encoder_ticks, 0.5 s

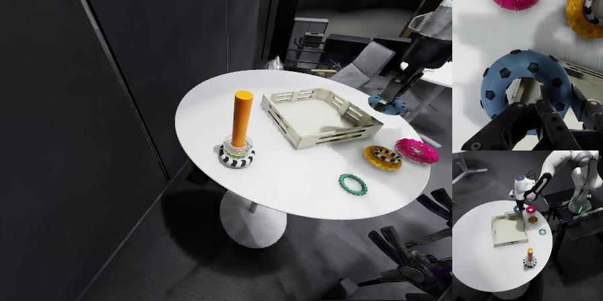R joints 21 20 -31 -131 23 147 -34, 524 -105 113, 3 2 -100, -12 99 2, 30. Camera 344 496 350, 62 -30 -72, -42 -91 1
2288,2277,1690,559,2310,3726,1662,30

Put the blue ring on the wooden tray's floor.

2310,2366,1721,680,2307,3673,1781,0
